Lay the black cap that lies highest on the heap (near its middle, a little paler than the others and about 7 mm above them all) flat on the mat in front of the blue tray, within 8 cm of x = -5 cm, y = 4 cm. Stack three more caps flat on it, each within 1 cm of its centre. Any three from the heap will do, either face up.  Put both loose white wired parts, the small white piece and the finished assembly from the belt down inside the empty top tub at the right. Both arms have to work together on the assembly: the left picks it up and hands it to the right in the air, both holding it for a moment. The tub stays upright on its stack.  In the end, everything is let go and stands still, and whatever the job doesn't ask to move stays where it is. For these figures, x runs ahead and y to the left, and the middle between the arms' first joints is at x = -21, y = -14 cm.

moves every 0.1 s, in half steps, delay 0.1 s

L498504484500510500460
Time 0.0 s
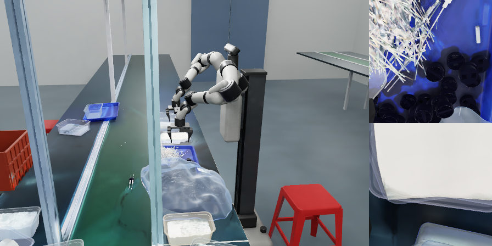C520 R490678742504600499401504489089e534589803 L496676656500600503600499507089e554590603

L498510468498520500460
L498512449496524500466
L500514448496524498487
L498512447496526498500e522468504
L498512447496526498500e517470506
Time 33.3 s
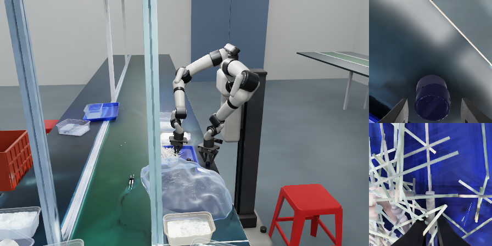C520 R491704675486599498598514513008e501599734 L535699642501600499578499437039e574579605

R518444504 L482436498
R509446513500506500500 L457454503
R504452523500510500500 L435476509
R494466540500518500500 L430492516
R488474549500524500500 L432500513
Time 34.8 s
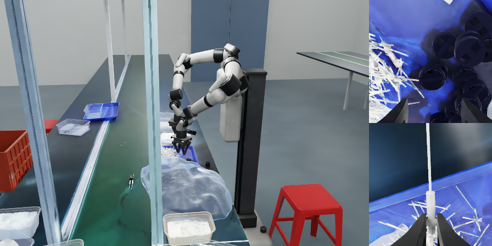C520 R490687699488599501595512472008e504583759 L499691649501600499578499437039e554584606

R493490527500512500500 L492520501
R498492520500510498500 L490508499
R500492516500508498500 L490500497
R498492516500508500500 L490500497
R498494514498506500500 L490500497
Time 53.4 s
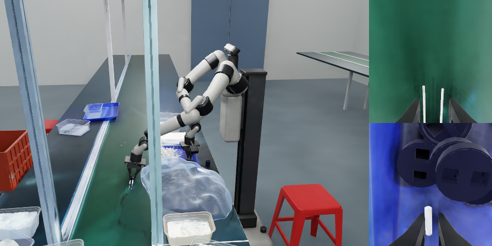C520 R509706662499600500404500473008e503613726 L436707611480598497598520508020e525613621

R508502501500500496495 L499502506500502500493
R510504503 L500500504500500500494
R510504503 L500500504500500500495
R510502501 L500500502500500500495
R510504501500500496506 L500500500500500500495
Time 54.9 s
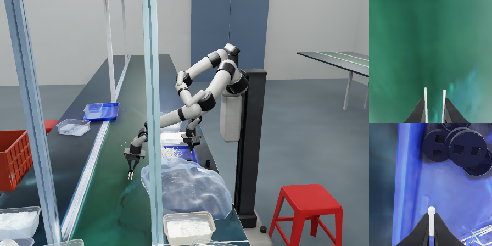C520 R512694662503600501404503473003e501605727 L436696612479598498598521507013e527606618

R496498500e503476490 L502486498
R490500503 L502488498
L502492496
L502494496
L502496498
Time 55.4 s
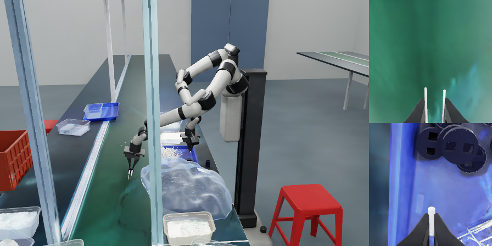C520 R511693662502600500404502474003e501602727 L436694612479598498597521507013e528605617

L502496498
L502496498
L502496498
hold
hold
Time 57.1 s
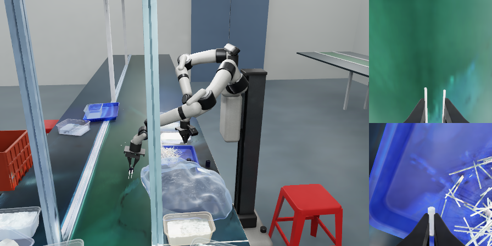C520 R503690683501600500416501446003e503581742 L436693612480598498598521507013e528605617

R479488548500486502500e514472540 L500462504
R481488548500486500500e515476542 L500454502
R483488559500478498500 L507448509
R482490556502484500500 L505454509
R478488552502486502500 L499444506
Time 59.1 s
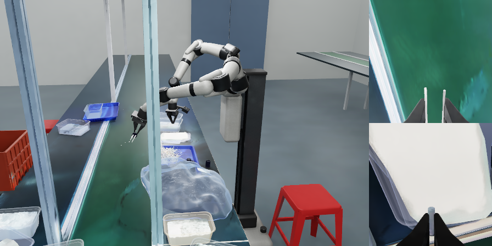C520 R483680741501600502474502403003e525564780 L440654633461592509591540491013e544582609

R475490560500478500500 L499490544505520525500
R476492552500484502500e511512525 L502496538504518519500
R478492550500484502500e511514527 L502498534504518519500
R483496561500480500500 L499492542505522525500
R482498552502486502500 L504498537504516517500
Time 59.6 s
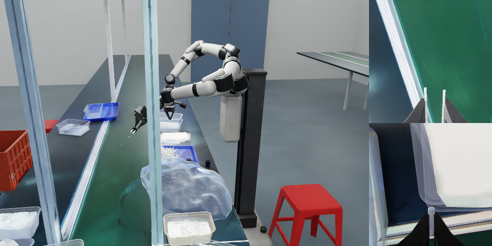C520 R478678754501600501492501400003e527566784 L440650643448583520580556480013e547581608

R479494548500484502500 L504500537504516517500
R476494552498478500500 L503494547507522525500
R477498548502486502500 L504498539506516517500
R483500542500484500500 L506502539504516517500
R480498552498476500500 L504494551505522527500
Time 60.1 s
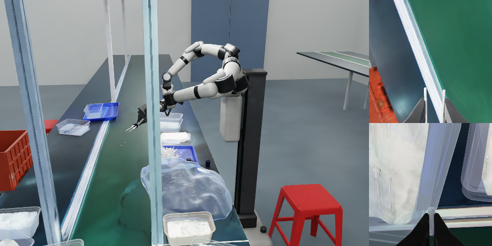C520 R473677767500600502504502400003e527567785 L441649652440574531569567472013e549582607

R481498546502486502500 L509500541506518517500
R486504539502486500500 L512506540506516515500
R480506550500476500500 L509498549508520523500
R481522548500484502500 L518502570510522517500
R491540523500492500500 L522506577513518510500
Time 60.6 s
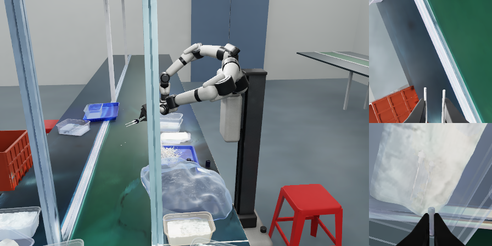C520 R468677781500600502523501403003e524571785 L443647664433560544549580466013e548585606

R495548508500494500500 L521500581513516510500
R492548503e485538510 L524504577513514510500
R492546499e489538513 L524510575513514510500e486534500
R502552504 L526510575513514510500e484538502
R507538511 L517506550509510507500
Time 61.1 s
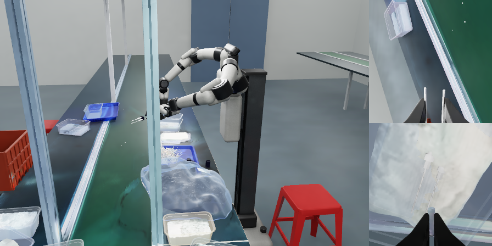C520 R467688781500600500526500404003e521578786 L449649682436551558540586468013e545590607

R499524508 L515500548509510509500
R493520505 L519504561513512510500
R493524505 L528508578515514510500
R496518502 L522510557509510505500
R492506501502498502518 L518506552509510507500
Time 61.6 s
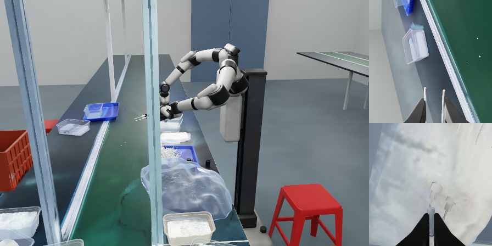C520 R469694783501600501526500403003e519582786 L454650696439542568531591472013e541597608

R490500501502498502518 L519502561511510511500
R492500501502498502512 L530508576515514510500
R494502499e505506511 L524506553511510505500
R494502499e505506511 L519504548509508505500
R506504503 L520504557511510509500
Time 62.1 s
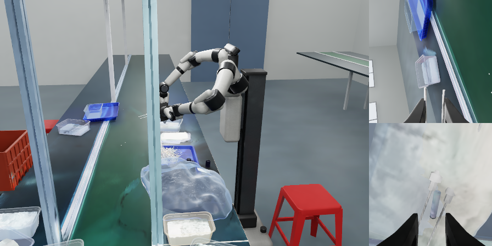C520 R466694782500600501527501404019e519583787 L459651709443533575524594477013e537604611

R507502511 L528508570513514510500e486560517
R500482504 L527510567513512508500e488568519
R498462500 L525510567513512508500
R494458499 L521502561511512507500
R494448501 L520502559513510508500
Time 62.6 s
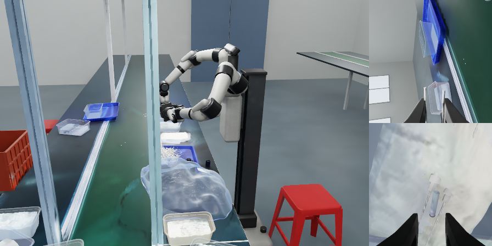C520 R468692782501600501527501404019e520582787 L465654723449524582517597482013e534615615

R500440498 L523506563513512510500
R496450496 L522508553511510507500e499558524
R494446497 L526502555511512507500e503562527
R501436494496500500500e527474513 L522506559511510507500
R499446494e523482515 L519502550509510505500
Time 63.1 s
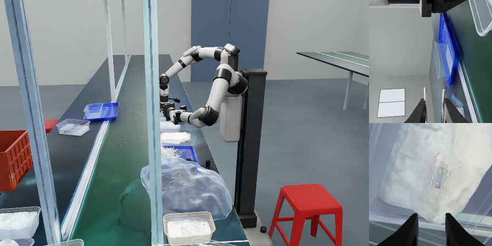C520 R468679783501600503527502404019e524574788 L470655737455513589509599490013e532627622

R492444497494500503500 L517502544509508505500
R498434496492500499500 L519504546511508507500e504550533
R492432495494500501500 L521506547511510505500e508556533
R491430487494500503527 L523504551511510505500
R501430476492500499527 L515504550509508507500
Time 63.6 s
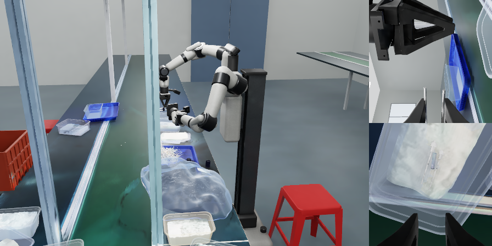C520 R468665783502600498526498404026e530569790 L476657749463505593505600497013e531637630

R501440476492500499514 L515498544509508507500
R501454458490498501500e517494512 L516496540509508505500e510542535
R510470447488500499500e514500516 L516500536509508505500e516544534
R515484453488500499500 L512506534508504503500
R514488467492500497500 L509504527506504503500
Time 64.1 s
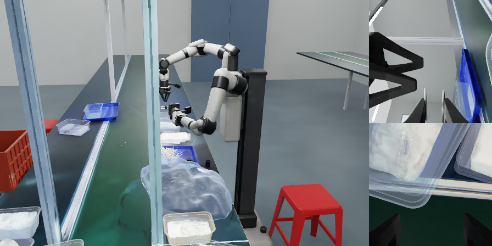C520 R469653774503600491527490404045e533566791 L479657759468498595500600502013e532645638

R505488476 L506498517506504503500
R502490478496500500500 L508498515506504503500e516528520
R505492476 L506500515506502505500e520532522
R506494479496498500500 L506504517
R504494480 L506502515502504502500
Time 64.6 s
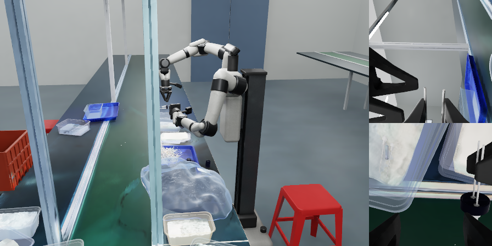C520 R471652769504599487525486404045e534565791 L481657763471494595498600506013e534650642

R502494482 L503502510
R502496484 L503502510502502502500e516524516
R500496484498500502500 L503500510e522528519
R500496482496498502500 L503504510504500500500
R500494484 L507500511
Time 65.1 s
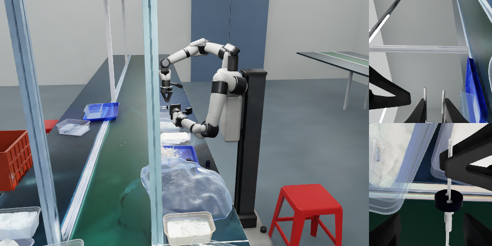C520 R473652767505599486525485404045e535565791 L481659765472494596497600506013e535653645

R499494490 L501496506
R497494492
R497496494
R497498494
R497496494
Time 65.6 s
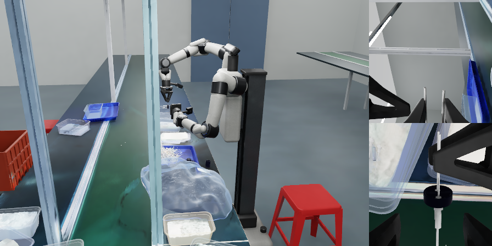C520 R473652766505599485526484405045e535564791 L482658767472493596497600507013e536654646

R499496494
R499498494
R498498496
hold
hold
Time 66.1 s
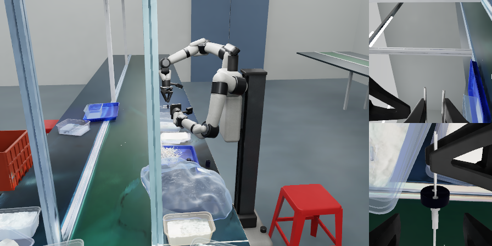C520 R473652765505599485526484405045e535564791 L482658767472492596497600507013e536654647

R499514494500500500495
R499528490500500500495
R503526492
R505524492
R504526496
R506528497
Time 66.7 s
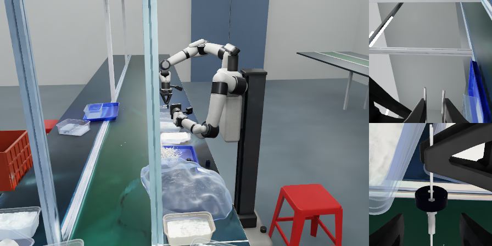C520 R472655763503599484526484405040e533566791 L482658767472492596497600507013e536654647

R508520499
R506516499
R504514498
R506516501
R504516498
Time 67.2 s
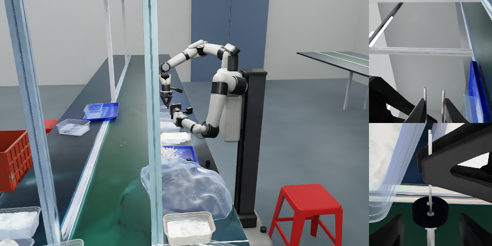C520 R472658762503599484526484405040e532567791 L482658767472492596497600507013e536654647

R506518499
R506516499
R506512501
R504508500500500498494
R504506502500500498494
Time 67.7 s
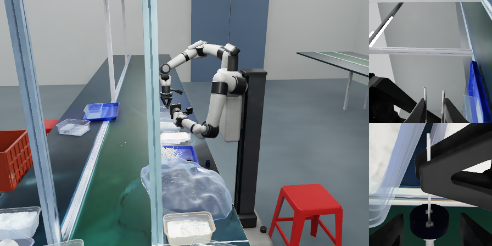C520 R472661762504599484526484405039e532568791 L482658767472492596497600507013e536654647

R504506502500500498488
R504504502500500498488
R504504502500500498488
R504504500500500498488
R504504500500500498494
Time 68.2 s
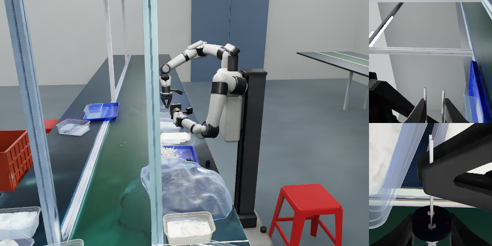C520 R472661762504599484526484405025e532568791 L482658767472492596497600508013e536654647

R502504500500500498494
R502502498500500500494
R502502498500500500504
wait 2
L500498500500502500523
L500498500500502500523
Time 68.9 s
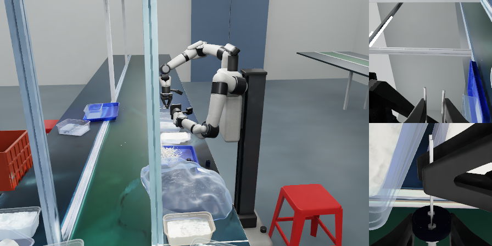C520 R473662762504599484526484405025e531568791 L482659767473492596497600507017e536654647

L498498500500500500514
R496496500
R496496500
R496496502
R498498502
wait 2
R502512522506510501500 L504500484
R507524545512520501500 L510500467
R511534562516528502500 L511504455
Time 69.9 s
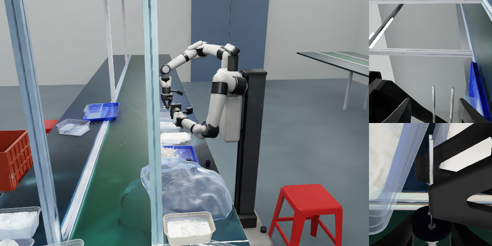C520 R473663763504599485523485404025e532568791 L483658765473492596497600507035e537654646

R513538578520532502500 L511502453e530506465
R509522549510522501500 L507500471e528512483
R506528541510522501500 L513510471
R505542547516530502500 L522514466
R513564544512520499500 L521514458
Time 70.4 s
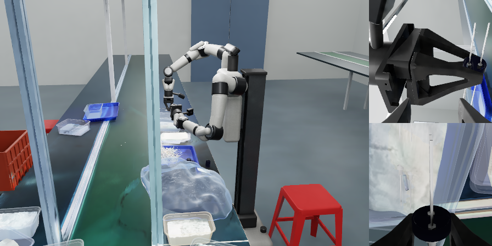C520 R475671776500600498501498400025e534569793 L484657756472491596496600508035e541654639

R509572527502508498500 L519510460e533504472
R506556515 L513504471e532510483
R505558509 L515508472
R500566500 L520512466
R502548498 L515510475
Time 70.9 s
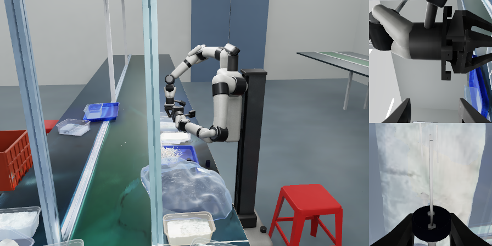C520 R477686782500600501493501400025e531574794 L486658748473492596496600508035e547654632

R504532498 L507506489e524514501
R496526502 L506500501e523522511
R498522502502498502514 L508504505
R500510498500498500514 L509506505
R498502500500498502510 L506504503
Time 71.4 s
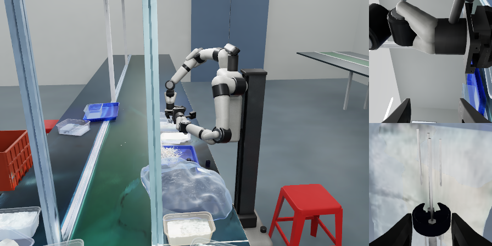C520 R477693782501600501493501400032e528579793 L487658745472491596497600508035e550655631

L504504500
L504502500
L504502500
hold
hold
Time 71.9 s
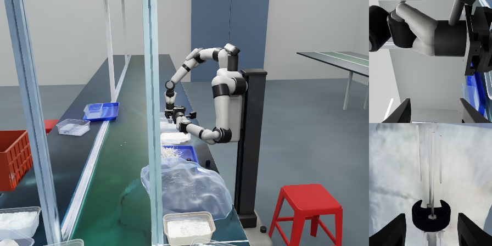C520 R477693782500600501494501400037e528579793 L487658745473492596496600508035e550655631

R500480500
R500462500
R498438502
R499432506 Le515514512
R499454506 Le517518514
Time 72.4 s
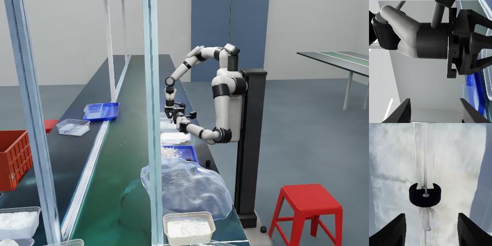C520 R477685780500600500495500400037e531575794 L488659745473492596497600507035e551655631

R500462504
R504462502
R500458502
R498466504
R500480502 Le515516514
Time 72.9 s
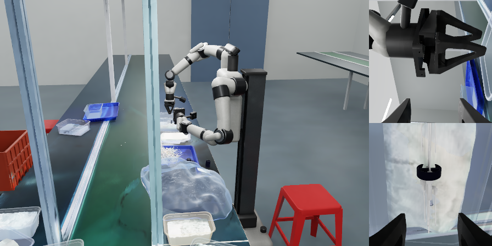C520 R477676781500600501495501400037e535570794 L488659745473492596497600507035e553657632

R502482500 Le516518516
R502482500
R500480502 L502502502
R500484502
R500486502
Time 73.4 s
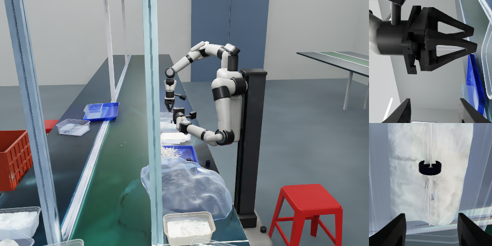C520 R477672781500600501495501400037e537569794 L487658745473492596497600508035e554659634

R500486500 Le515512512
R500486500 Le515514512
R500486500
R500488500
R498492500
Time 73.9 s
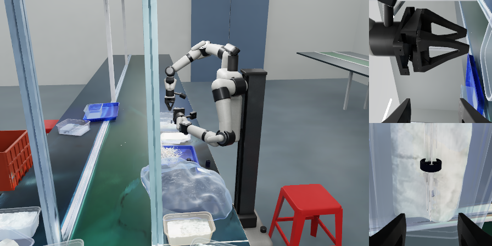C520 R477670781500600501495501400037e537568794 L488659745473492596497600507035e556660635

R498496500
R500496500
R498496500
R498496500
R498496500
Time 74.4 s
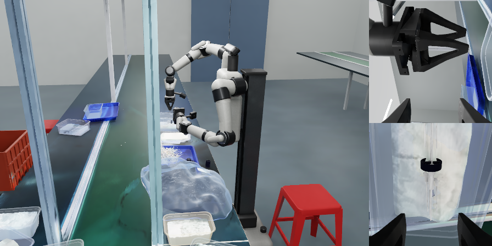C520 R477670781500600501495501400037e538567794 L488659745473492596497600507035e556660635

hold
hold
hold
hold
hold
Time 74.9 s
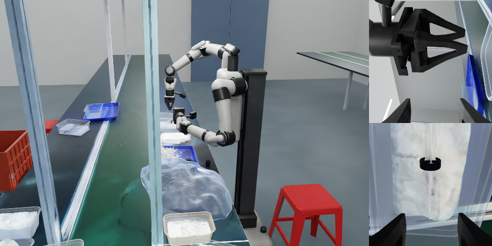C520 R477669781500600501494501400037e538567794 L488659745473492596497600507035e556661636

hold
hold
hold
hold
hold
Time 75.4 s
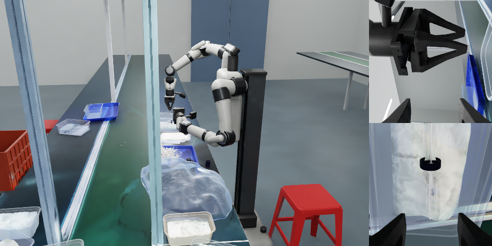C520 R477669781500600501494501400037e538567794 L488659745473492596497600507035e556661636

hold
hold
hold
hold
hold
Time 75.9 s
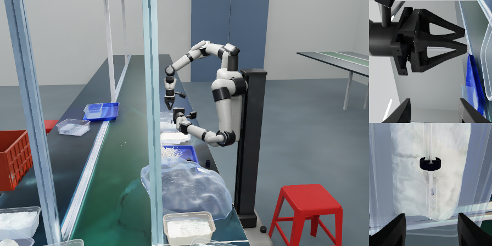C520 R477669781500600501494501400037e538567794 L488659745473492596497600507035e556661636

done
